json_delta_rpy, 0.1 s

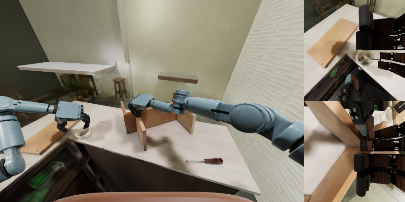R 539 101 175, 0 2 -100, -85 -53 -1, 0, tips -73 -89 89, -67 -95 101, -41 -92 86, -14 -82 62, 5 -92 53. L 476 468 136, -3 57 -82, 79 -50 -37, 78, tips -76 68 112, -89 155 115, -68 172 112, -12 82 60, 8 92 54. Base. Camera 50 1 561, 86 0 -50, 0 -100 0

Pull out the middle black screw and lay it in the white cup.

{"left": {"position": {"x": 0.5, "y": 2.9, "z": -0.7}, "rotation": {"roll": -0.4, "pitch": 0.4, "yaw": 0.8}}}
